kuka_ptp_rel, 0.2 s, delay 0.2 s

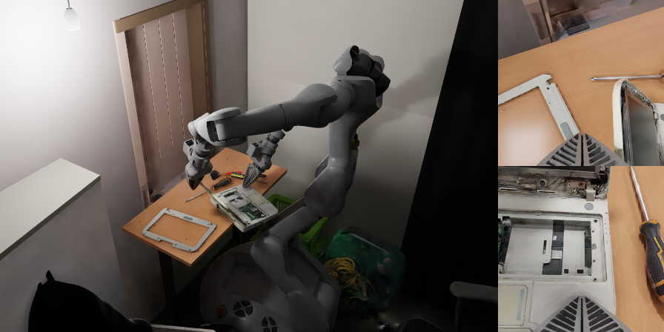R joints -89 -48 -30 -118 10 -48 27, 416 -111 38, 36 42 -83, 84 -53 9, 0. L joints -12 55 121 -108 -109 36 24, 537 150 178, 33 -21 -92, -53 -85 1, 0. Camera -235 1462 1308, 31 -77 -56, -93 -37 0

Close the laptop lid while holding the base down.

L: PTP_REL {A1 0.27, A2 -0.19, A3 0.00, A4 0.03, A5 0.00, A6 -0.26, A7 0.17}
